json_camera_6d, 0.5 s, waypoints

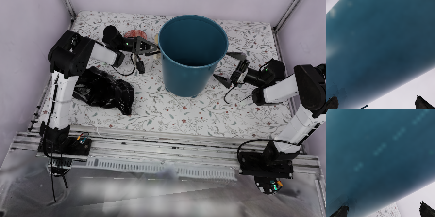R 232 -174 756, -91 -40 13, 29 -83 -48, 93. L -25 -248 791, 96 20 -17, 21 -20 96, 94. Camera 768, 2 -42 -91
{"right": {"position": [0.232, -0.174, 0.756], "rotation": [-0.294, 0.395, -0.870, 0.294, -0.829, -0.476], "gripper": 0.093}, "left": {"position": [-0.025, -0.248, 0.791], "rotation": [-0.159, 0.959, 0.236, 0.211, -0.201, 0.957], "gripper": 0.094}}

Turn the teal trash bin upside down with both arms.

{"right": {"position": [0.231, -0.172, 0.756], "rotation": [-0.284, 0.402, -0.871, 0.285, -0.832, -0.476], "gripper": 0.094}, "left": {"position": [-0.023, -0.245, 0.792], "rotation": [-0.168, 0.959, 0.227, 0.209, -0.191, 0.959], "gripper": 0.094}}
